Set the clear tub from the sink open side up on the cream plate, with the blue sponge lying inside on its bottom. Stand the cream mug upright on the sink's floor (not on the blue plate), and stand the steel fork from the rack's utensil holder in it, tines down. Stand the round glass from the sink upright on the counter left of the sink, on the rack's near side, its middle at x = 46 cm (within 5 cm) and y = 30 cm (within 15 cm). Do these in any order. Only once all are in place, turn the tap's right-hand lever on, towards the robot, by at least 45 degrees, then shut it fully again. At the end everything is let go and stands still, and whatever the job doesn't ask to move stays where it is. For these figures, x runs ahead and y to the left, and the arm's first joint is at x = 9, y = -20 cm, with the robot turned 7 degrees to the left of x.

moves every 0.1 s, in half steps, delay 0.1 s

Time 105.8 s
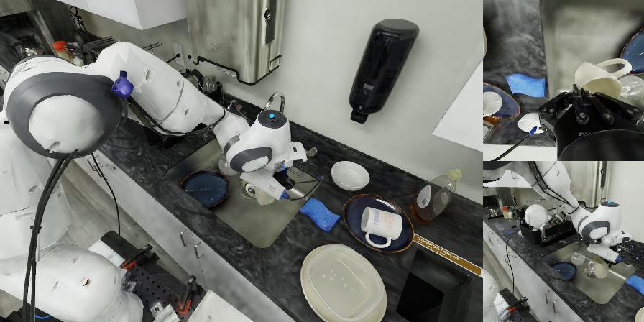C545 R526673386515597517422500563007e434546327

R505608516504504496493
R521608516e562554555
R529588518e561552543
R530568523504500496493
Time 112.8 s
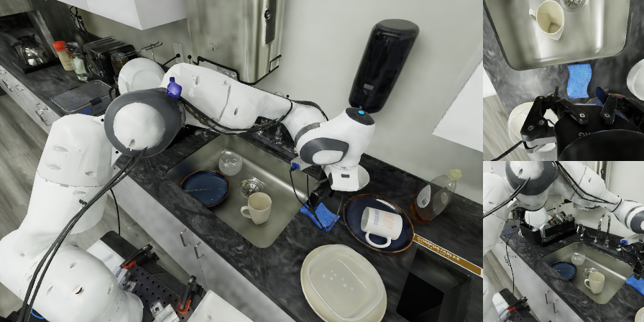C545 R561667367496600502576502564087e452565342

R523510514496504494500
R517510509
R510508503
R506504498
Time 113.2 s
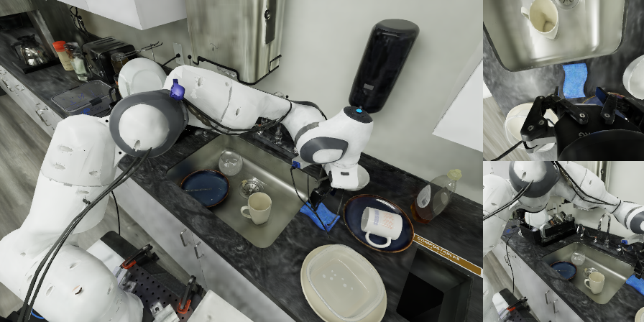C545 R564668370499600500578500563087e452567343

hold
R498496498
R496494498
R496496500
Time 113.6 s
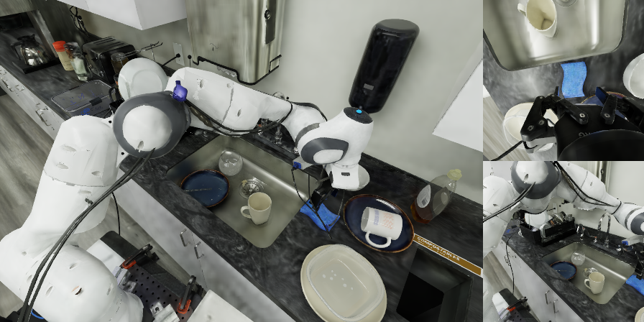C545 R565668369500600500578500562087e453568344

R494496500
R494496500
R494496500
R494496500
R494496500
R494498500
R494498500
R494498498
R494500498
R494500498
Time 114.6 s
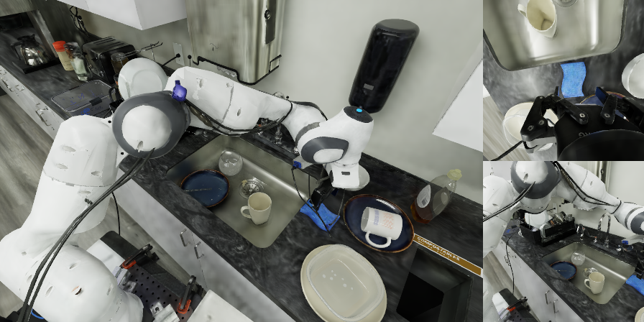C545 R565668370500600500578500563087e453567343

R494502498
R494502498
R496514498
R498524498
R502552498500502500500
R510574497
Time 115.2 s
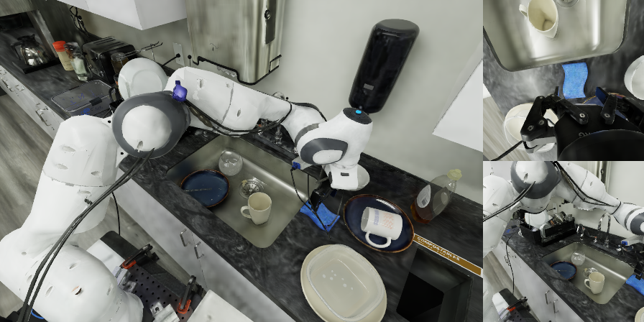C545 R564669369499600500578501563087e453568344

R518582497
R522584500
R524570502
R524554504
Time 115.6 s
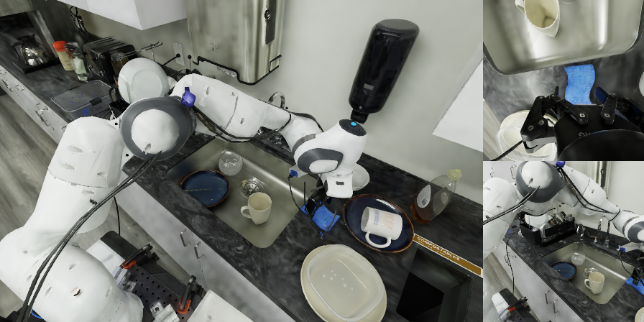C545 R563680369497600499578503562087e455570345

R524536504
R524522504504500494500
R524514504504500494500
R524512504504500496500
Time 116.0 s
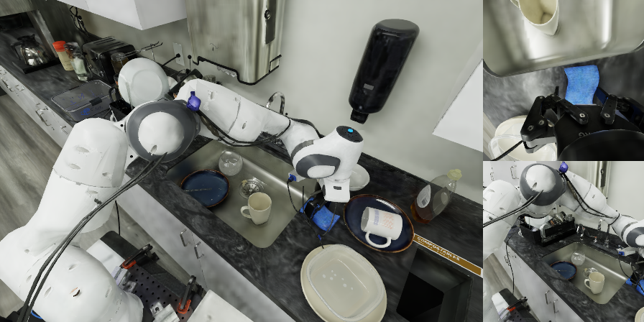C545 R563683369497600498579503562087e455572346

R522512504504500496460
R522512504504500496460
R522510504502498496460
R518510503500498496460
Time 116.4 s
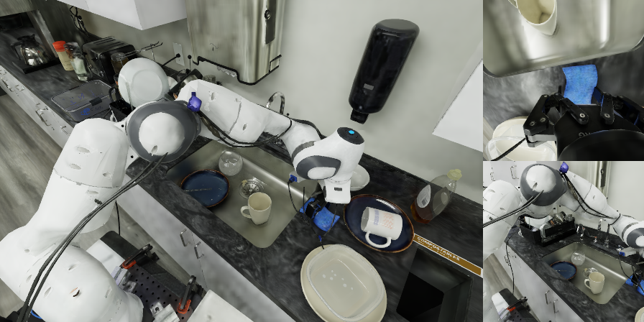C545 R564683369498600500579501561070e456573346

R512506503500498498460
R508504503498500498460
R504504500498500500460
R502504500498500500460
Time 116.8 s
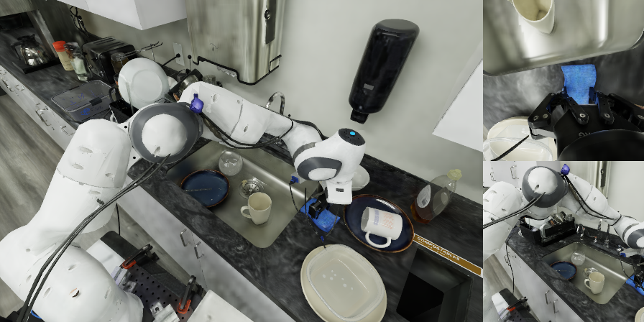C545 R565684369499600500578500562054e457574346

R502502498500500500460
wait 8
R498488498
R498478498
R498446498
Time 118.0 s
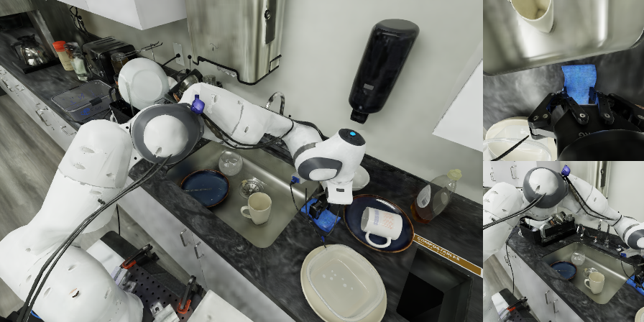C545 R566684369499600500579500562054e457574346

R496416500
R490382497
R480358494
R475362464498502504490
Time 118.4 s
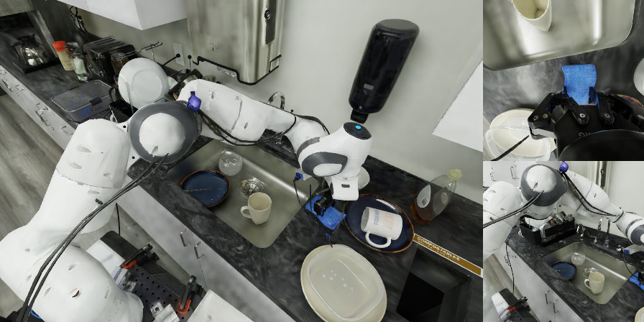C545 R569674368501600501578498562054e456571344

R471380435498506504490
R467416391498512506490
R461448358499514508490
R455468338499514508490
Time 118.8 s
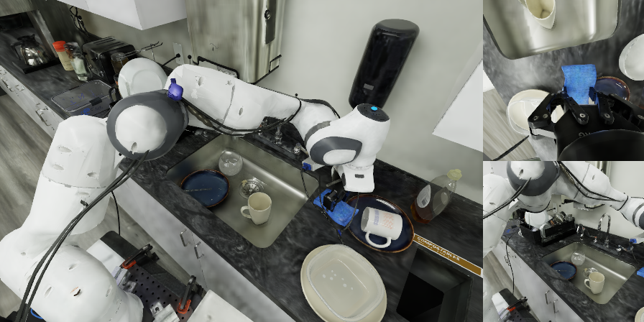C545 R571660356503600500581498559054e454564339

R453478332501512508490
R457478336502510506490
R461478342504510504490
R465490363504508502490e486448431
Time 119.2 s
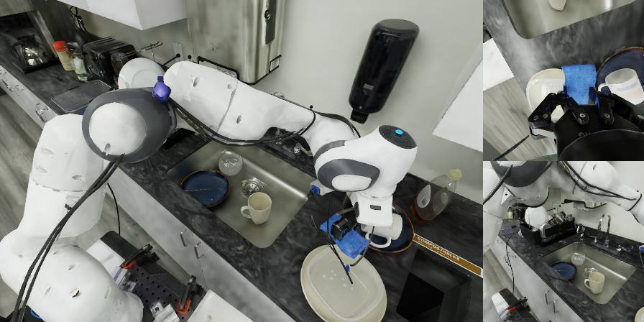C545 R569658329500600498585501553054e453559333

R468504379504508502490e491458439
R471534417504504500490
R474560452
R477576486
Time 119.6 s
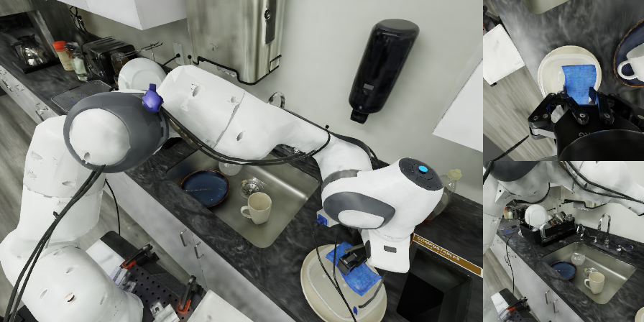C545 R567661311500600499587501549054e455557328

R481582509
R487572515
R491560511
R493550507
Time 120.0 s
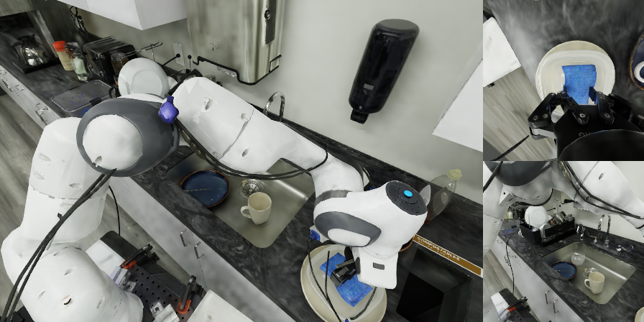C545 R565673311499600499587501550054e457559328

R494542505
R494534505
R493528507
R493516509
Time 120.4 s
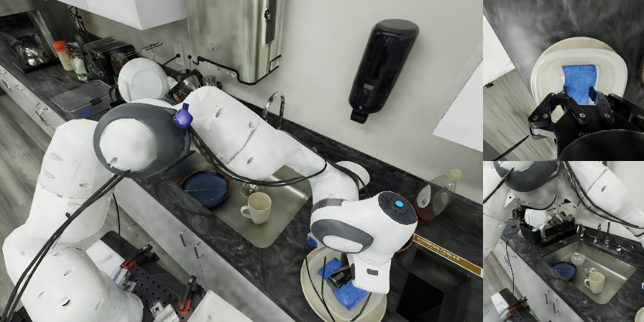C545 R565679310499600499587501550054e459562330

R493506509
R493500509504502500527
R493498509504502500527
R493498509504500500527
